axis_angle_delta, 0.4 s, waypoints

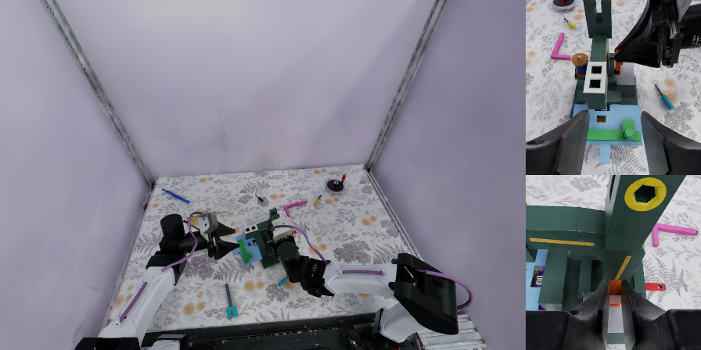R 315 -24 142, 95 20 -24, 25 -95 18, 12. L 283 127 207, 27 -95 -14, -96 -28 0, 50. Camera -95 53 879, 70 -5 -72, -9 -100 -2

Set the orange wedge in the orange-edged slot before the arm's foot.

right position: 0.0 0.1 -0.5; rotation: -0.21 -0.63 -0.75 0.1; gripper: 0.0
left position: 0.0 0.0 0.0; gripper: 5.1
